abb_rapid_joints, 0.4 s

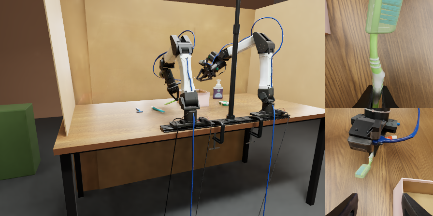R joints 20 96 74 -36 -48 -55, 340 2 207, 10 82 -56, 99 -6 9, 48. L joints -3 110 81 -63 21 102, 343 167 80, -7 -35 -93, -97 25 -2, 10. Camera -877 726 337, 91 -34 -23, -35 -94 0
T_ROB_R: MoveAbsJ [20.2,95.9,74.4,-35.6,-47.8,-55.4], vmax, fine, tool0;
T_ROB_R: g_MoveTo 48.4;
T_ROB_L: MoveAbsJ [-3.3,110.3,81.4,-63.3,20.7,101.6], vmax, fine, tool0;
T_ROB_L: g_MoveTo 10.2;

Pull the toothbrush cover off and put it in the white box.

T_ROB_R: MoveAbsJ [25.0,94.5,71.5,-28.6,-42.1,-45.8], vmax, fine, tool0;
T_ROB_R: g_MoveTo 48.2;
T_ROB_L: MoveAbsJ [-0.8,108.1,83.6,-65.0,30.2,94.4], vmax, fine, tool0;
T_ROB_L: g_MoveTo 0.2;
